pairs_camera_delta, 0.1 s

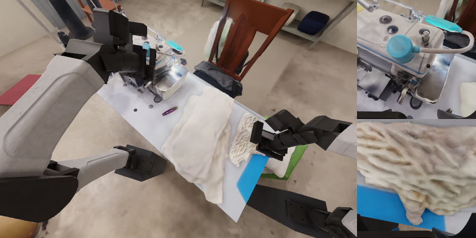R 431 149 524, 1 42 91, 44 -82 37, 53. L -137 -182 466, 18 -40 90, 97 22 -9, 74. Camera 586, 0 -40 -92

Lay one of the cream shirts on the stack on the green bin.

R: position x=+1 y=+2 z=+1 rotation rx=-0.2 ry=+0.2 rz=-0.2 grip=-1 | L: position x=+0 y=+0 z=+0
